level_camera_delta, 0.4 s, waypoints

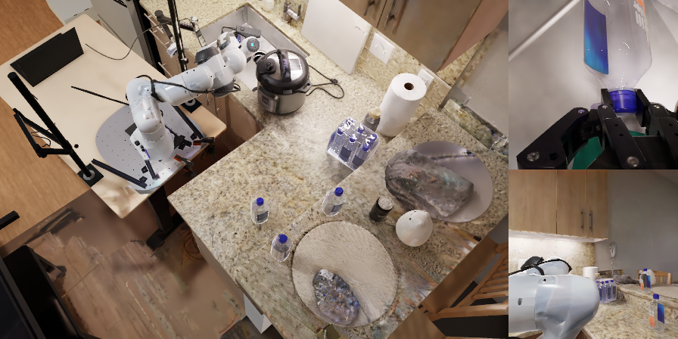R -61 1749 1689, -19 75 64, 97 26 -1, 28. Camera 1784, 0 89 46, 100 0 0

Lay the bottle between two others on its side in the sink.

R501502499499500500472
